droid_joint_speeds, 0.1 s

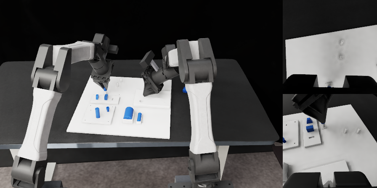R joints 5 123 87 -25 -45 -51, 466 -111 32, 27 73 -62, 93 -36 -2, 0. L joints -20 133 112 -37 0 0, 511 62 44, 50 -18 -84, -35 -94 0, 11. Camera -542 -43 776, 81 -4 -59, -5 -100 0

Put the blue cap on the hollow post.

[0.00, 0.00, 0.00, 0.00, 0.00, 0.00, 1.00, 0.01, 0.01, 0.00, 0.00, 0.02, -0.01, 1.00]
